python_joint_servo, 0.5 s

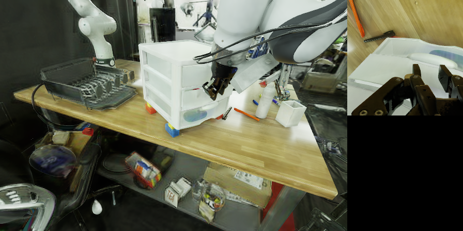R joints -18 20 38 -126 -66 142 59, 580 152 191, 37 -27 -89, -10 94 -33, 28. Camera 177 527 438, 75 -39 -54, -45 -89 2
arm.servo_j([-0.307, 0.354, 0.663, -2.200, -1.148, 2.480, 1.036])
arm.gripper.move(0.028)

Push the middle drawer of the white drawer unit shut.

arm.servo_j([-0.301, 0.362, 0.655, -2.192, -1.189, 2.478, 1.062])
arm.gripper.move(0.027)
